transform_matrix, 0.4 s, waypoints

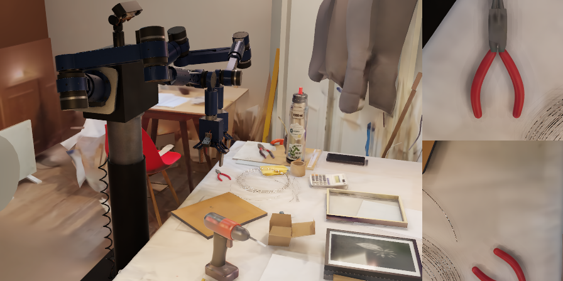R 341 -44 122, 0 0 -100, -100 9 0, 74. L 297 148 89, -1 0 -100, 77 64 -1, 75. Camera 935 -1677 852, -32 88 -34, 94 34 0
right matrix: -0.091 -0.996 -0.001 0.341 -0.996 0.091 -0.001 -0.044 0.001 0.001 -1.000 0.122; gripper: 0.074
left matrix: -0.643 0.766 -0.007 0.297 0.766 0.643 -0.002 0.148 0.003 -0.007 -1.000 0.089; gripper: 0.075

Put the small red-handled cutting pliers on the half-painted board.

right gripper: 0.075
left matrix: -0.643 0.766 -0.006 0.301 0.766 0.643 -0.001 0.145 0.003 -0.006 -1.000 0.075; gripper: 0.057
